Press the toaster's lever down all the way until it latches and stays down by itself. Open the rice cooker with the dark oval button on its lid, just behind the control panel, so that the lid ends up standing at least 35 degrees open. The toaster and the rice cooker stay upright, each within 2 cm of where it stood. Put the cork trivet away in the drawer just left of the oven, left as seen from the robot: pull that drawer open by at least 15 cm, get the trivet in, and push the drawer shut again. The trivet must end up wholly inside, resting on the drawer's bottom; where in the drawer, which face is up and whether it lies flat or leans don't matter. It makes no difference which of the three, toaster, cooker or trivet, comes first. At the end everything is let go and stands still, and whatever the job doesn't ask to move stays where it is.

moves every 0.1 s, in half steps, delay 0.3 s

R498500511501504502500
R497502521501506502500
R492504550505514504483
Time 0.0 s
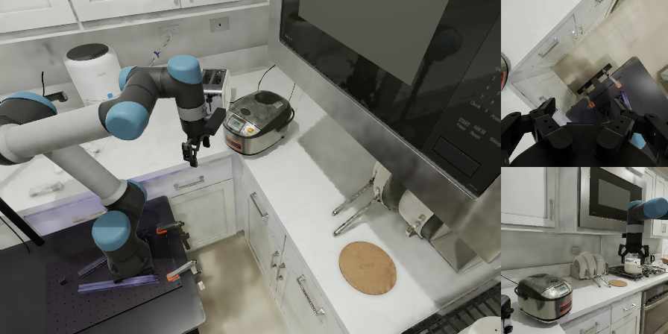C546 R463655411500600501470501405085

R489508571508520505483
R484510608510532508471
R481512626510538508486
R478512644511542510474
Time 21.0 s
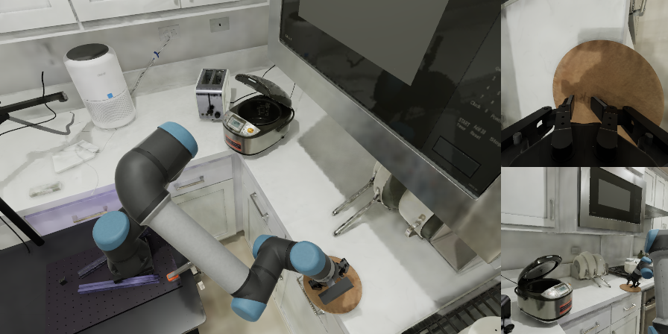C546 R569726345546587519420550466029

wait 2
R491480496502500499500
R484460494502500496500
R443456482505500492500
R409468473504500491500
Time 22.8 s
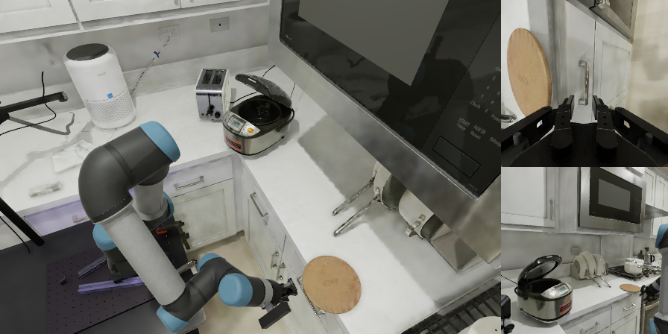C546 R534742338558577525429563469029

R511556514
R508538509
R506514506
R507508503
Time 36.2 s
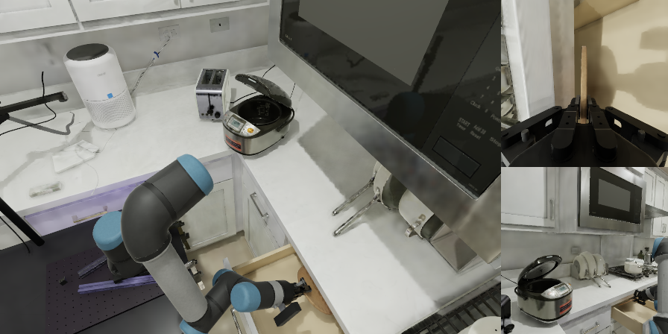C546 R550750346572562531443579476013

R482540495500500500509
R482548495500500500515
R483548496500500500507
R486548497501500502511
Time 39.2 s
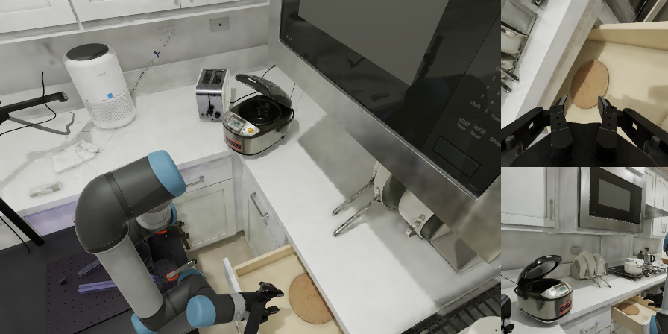C546 R522742333578556529475570433049

R393488459454466472505
R416512468454468472515
R437534476455468474511
R471572492459470476521
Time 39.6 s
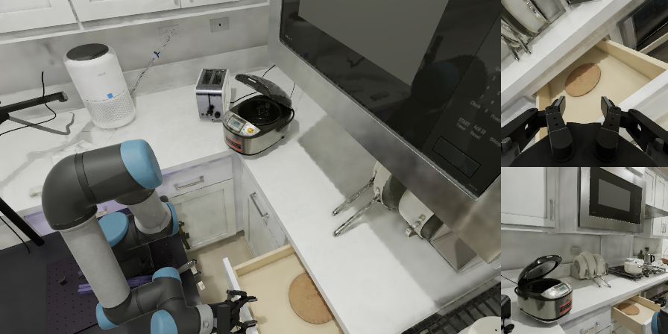C546 R503738324581551530502549413058

R492592503462472477512
R508596509468476480514
R508582509473480484500
R507556507482486490500
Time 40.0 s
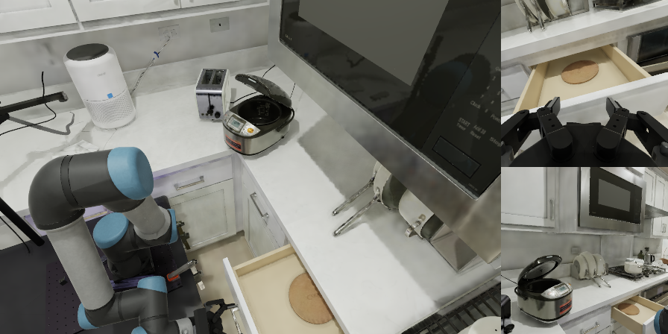C546 R493746320582546533526520406076

R506538506488490493500
R505516504495496496500
R502506503
hold
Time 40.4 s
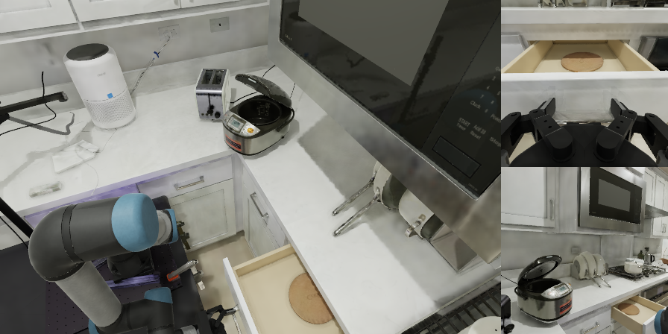C546 R494760321583544535538502408085

R500500504
R500500504
R500500504
hold
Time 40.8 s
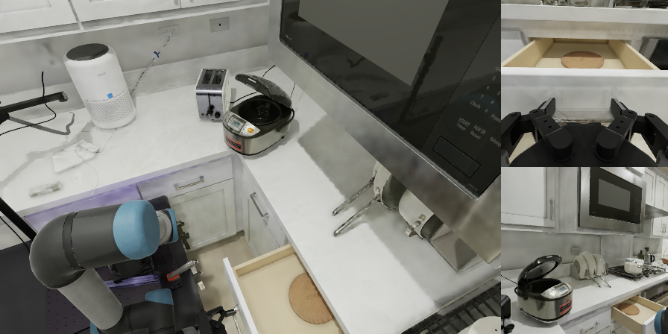C546 R494761321583543535539500408085

hold
R502500503
R505500504
R510500505
R514500507
R521500510
R526500512
R542500518
R557500523
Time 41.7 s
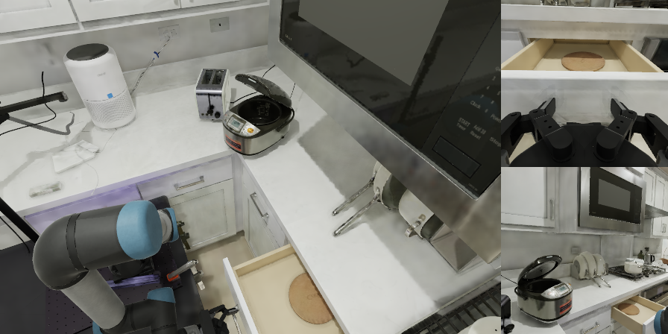C546 R496761322583543535539500408085

R583500533
R600500541
R612500545
R612500545
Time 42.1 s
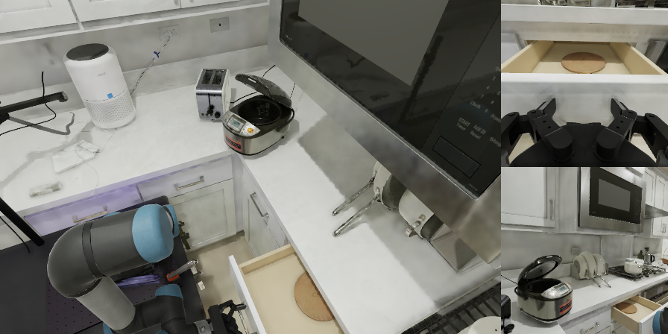C546 R504761326583543535539500408085

R610500546
R610500546
R610502546
R609502544
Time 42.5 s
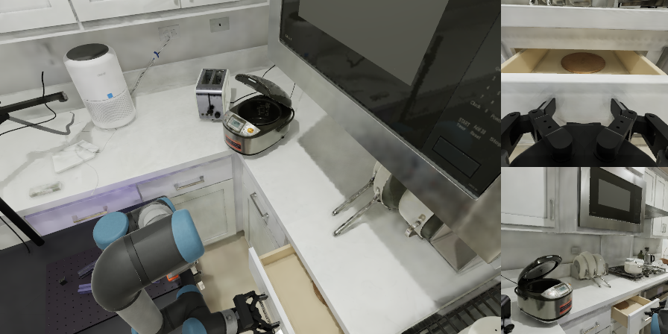C546 R524761334583543535539500408085

R597502540
R586500535
R568500528
R560500523
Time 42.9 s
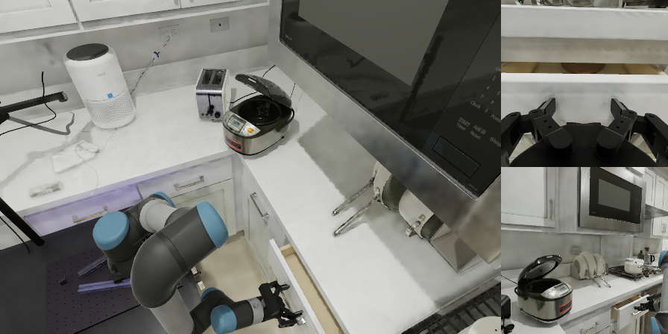C546 R543761343583543536539500408085

R540506515
R530510509
R518512505
R517512504
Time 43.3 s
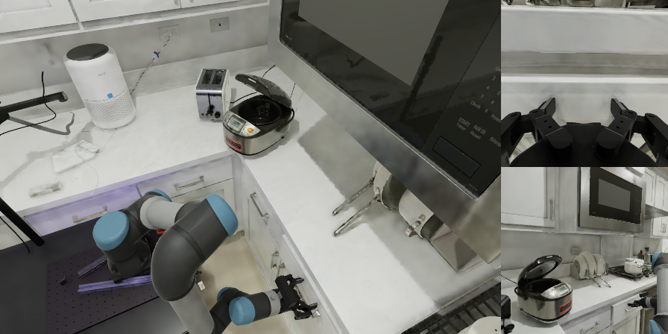C546 R556761348583543536539500408085

R513512501
R510512501
R508508502
R506506501
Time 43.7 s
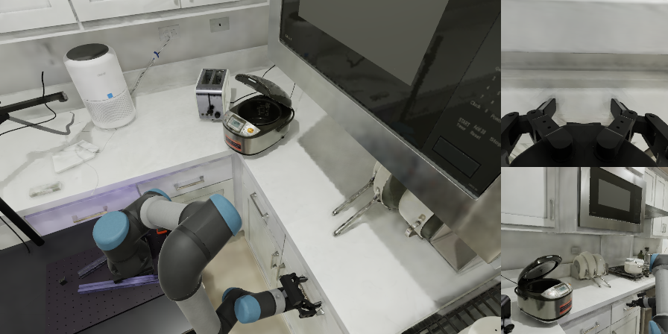C546 R559763350583543536539500408085

R504504500
hold
hold
hold
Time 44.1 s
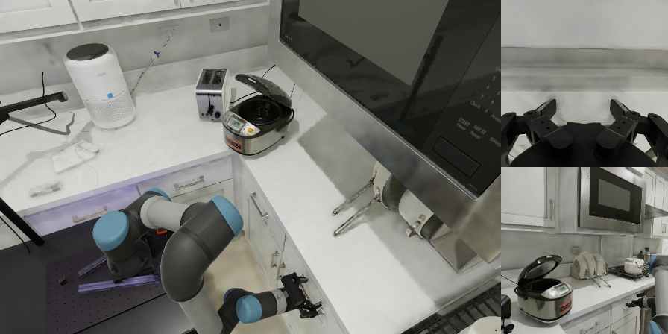C546 R560764350583543535539500408085

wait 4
R488500493
R473498487
R442488473
R422478464
R414450458
R418428460
R423412461
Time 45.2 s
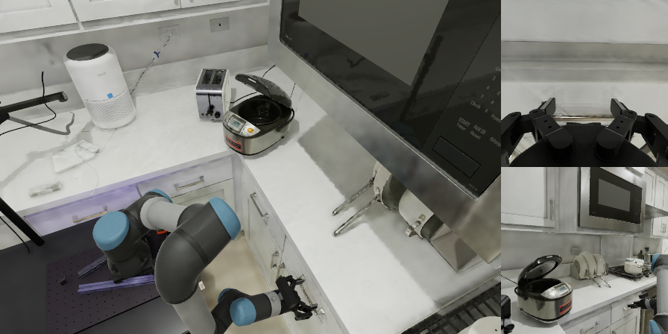C546 R553763347583543536539500408085

R424412463
R436424470
R446436475
R465458482
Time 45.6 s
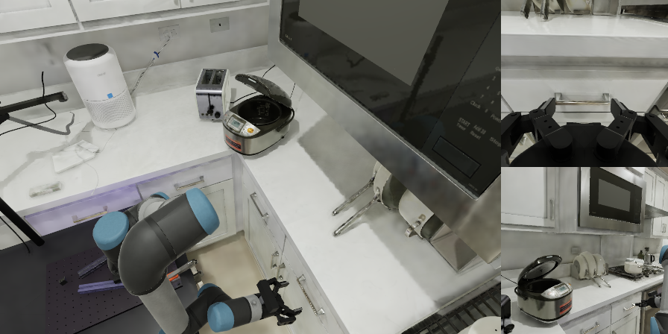C546 R538751341583543536539501408085

R476470485
R490488492
R495494496
hold
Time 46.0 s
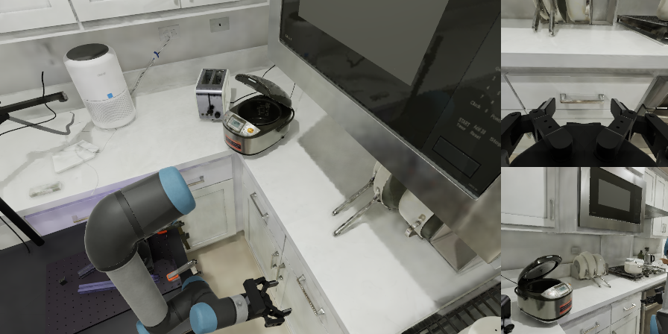C546 R529740337583543536539500408085

hold
hold
hold
hold
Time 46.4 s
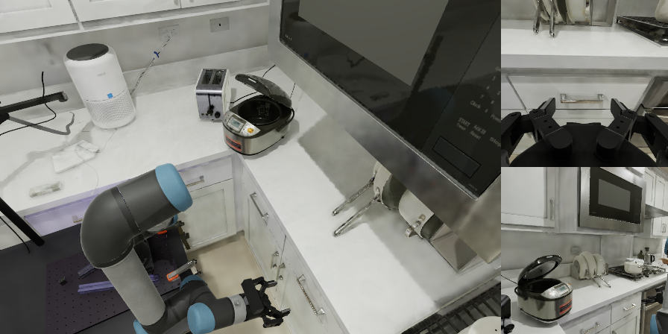C546 R528739336583543536539500408085

hold
hold
hold
hold
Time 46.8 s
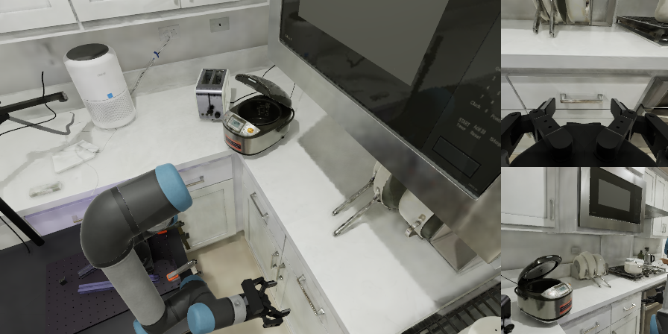C546 R528739336583543536539500408085

hold
hold
hold
